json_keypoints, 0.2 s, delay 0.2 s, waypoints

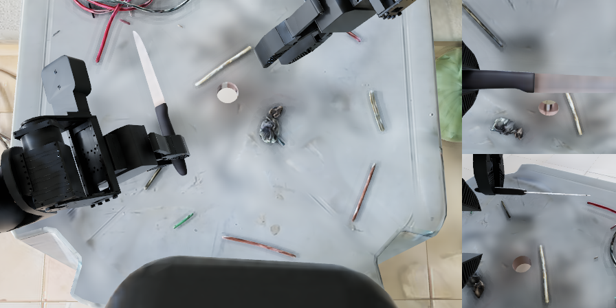R 418 -67 153, -28 61 -74, 34 -66 -67, 44. L 299 73 85, 22 -49 -84, 25 -81 54, 20. Camera 138 10 851, 20 -2 -98, -1 -100 2
{"right": {"points": [451.8, -139.9, 242.2, 406.8, -45.8, 174.8, 428.6, -87.7, 131.9]}, "left": {"points": [272.2, 132.3, 185.7, 303.8, 57.2, 95.3, 293.6, 89.7, 73.8]}}

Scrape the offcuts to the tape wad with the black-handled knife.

{"right": {"points": [439.0, -126.6, 231.2, 396.0, -30.7, 165.6, 416.6, -71.0, 122.7]}, "left": {"points": [280.2, 115.0, 183.3, 314.0, 43.0, 93.0, 308.3, 58.0, 81.1]}}
